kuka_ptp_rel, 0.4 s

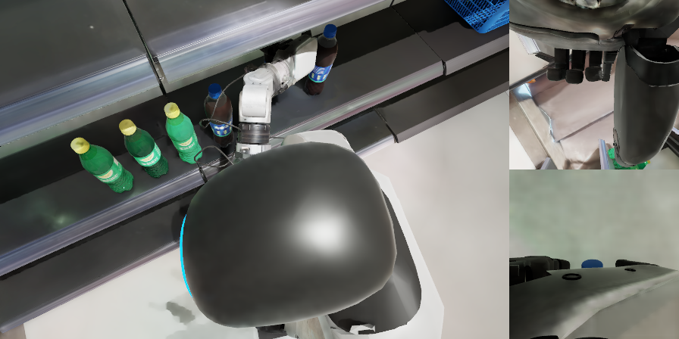R joints -55 -21 -96 -24 -34 54 -33, -32 -550 240, 10 -99 -4, -100 -10 0, 62, tips -47 64 198, -47 142 205, -40 77 130, -64 82 125, -80 90 121. L joints -8 25 -13 9 0 -22 46, 310 195 156, 84 -52 -15, 54 81 24, 104, tips 6 43 197, 11 170 209, 21 89 128, 40 92 130, 61 100 128. Camera 114 28 785, -6 -38 -92, -99 14 0

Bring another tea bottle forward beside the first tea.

R: PTP_REL {A1 -0.48, A2 -0.48, A3 -0.99, A4 4.31, A5 1.37, A6 -3.96, A7 -2.58}
R: GRIP(22.5)
R: SET_thumb({thumb_x 2.8, thumb_y 16.1, thumb_z -4.5})
R: SET_index({index_x 2.0, index_y -17.1, index_z -4.8})
